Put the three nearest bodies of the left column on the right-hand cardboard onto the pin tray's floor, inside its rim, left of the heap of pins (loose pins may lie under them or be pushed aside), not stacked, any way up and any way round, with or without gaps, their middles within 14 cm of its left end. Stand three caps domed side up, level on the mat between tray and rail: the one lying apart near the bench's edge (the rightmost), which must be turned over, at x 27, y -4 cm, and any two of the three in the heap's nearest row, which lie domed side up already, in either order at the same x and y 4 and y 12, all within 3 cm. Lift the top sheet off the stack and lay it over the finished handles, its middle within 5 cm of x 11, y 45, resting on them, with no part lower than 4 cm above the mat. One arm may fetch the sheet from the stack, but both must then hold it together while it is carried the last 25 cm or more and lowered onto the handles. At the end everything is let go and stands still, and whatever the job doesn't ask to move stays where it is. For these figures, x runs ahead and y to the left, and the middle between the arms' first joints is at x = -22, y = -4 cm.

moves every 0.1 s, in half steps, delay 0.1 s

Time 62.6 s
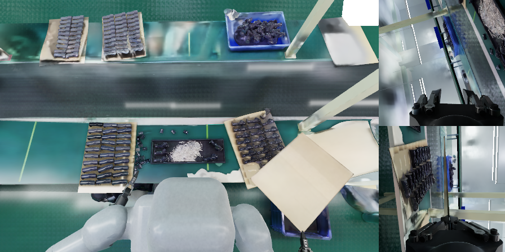C571 R623761218510521597503402521003e573667153 L431764281539506592477597504044e364684184

L485508469497494486500e543504438
L479502470501490482500
L481506465499490482500
L490506479497496490500
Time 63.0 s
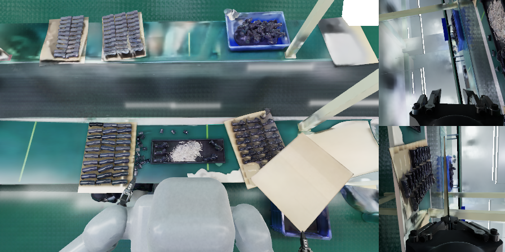C571 R623761218510521597503402521003e573667153 L429764274535502594488599502044e370684176

L493504485497496492500
L491502483499496490500e518500480
L490504481499496490500e518502478
L491504485500496494500
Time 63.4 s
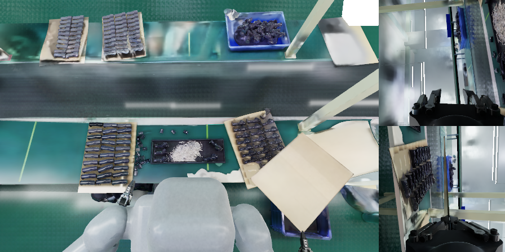C571 R623761218510521597503402521003e573667153 L427765271534501594494600501044e372684173

L493504489500496494500
L495504488500496494500
L495502488
L495502488498498496500
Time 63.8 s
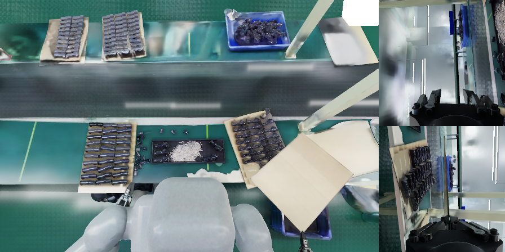C571 R623761218510521597503402521003e573667153 L427765269532500595498600501044e374684172

L493502489498498494500
L495502492e511500489
L498504496e511502489
hold
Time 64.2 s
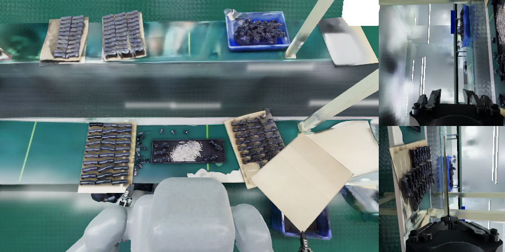C571 R623761218510521597503402521003e573667153 L426765268531500595501600500044e374684171

hold
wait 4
R498500506e502500502
R496506526500494498498e519500507
R491516557500484498498e541504517
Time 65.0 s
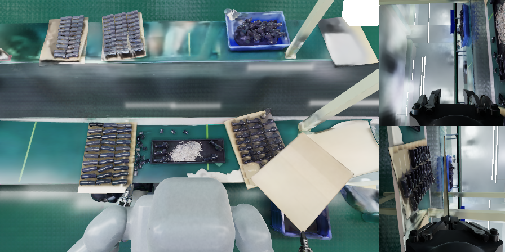C571 R623761219509521597502402521003e575667154 L426765268531500595500600500044e375684170

R481522588500476498498e566508527
R469526615502470498498e583510539
R453530636502464498498e599514554
R436534652502460498498e610518569
